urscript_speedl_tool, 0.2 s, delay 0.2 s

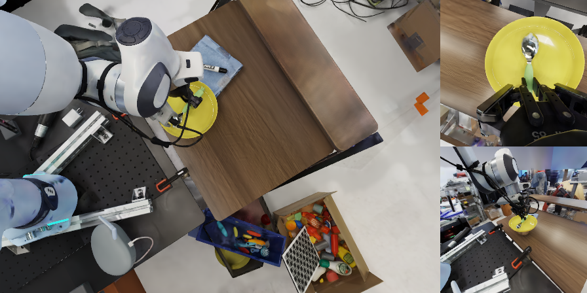R -91 804 248, 19 98 -9, -76 20 62, 17. Camera 906, 0 99 14, 100 0 0

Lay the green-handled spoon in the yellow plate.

speedl(in_tool([0.000, 0.000, 0.000, 0.00, 0.00, 0.00]), a=5)
rq_move(254)
